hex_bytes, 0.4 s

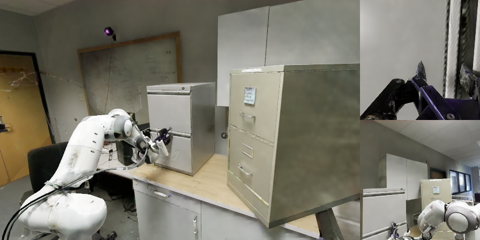R -81 394 1240, 66 -40 63, 22 91 35, 56. Camera 744, -1 24 97, 100 4 0

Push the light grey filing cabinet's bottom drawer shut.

8227F07758008008005EC
